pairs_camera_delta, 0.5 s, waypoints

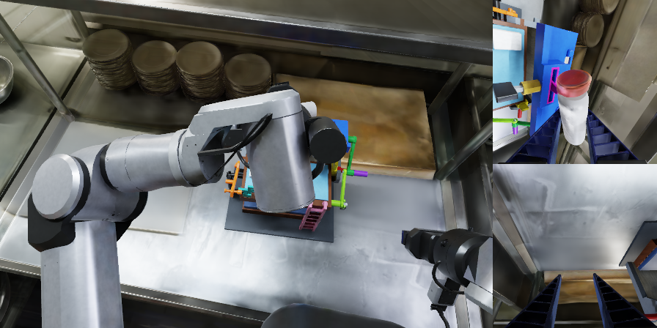R 369 155 743, 5 8 100, -99 -10 6, 46. L 76 -91 631, 11 -26 96, -16 -96 -24, 33. Camera 851, 0 -51 -86

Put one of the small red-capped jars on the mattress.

R: position x=+0 y=+0 z=+0 grip=-1 | L: position x=+80 y=+106 z=-61 rotation rx=-20.4 ry=+1.7 rz=+5.4 grip=-33
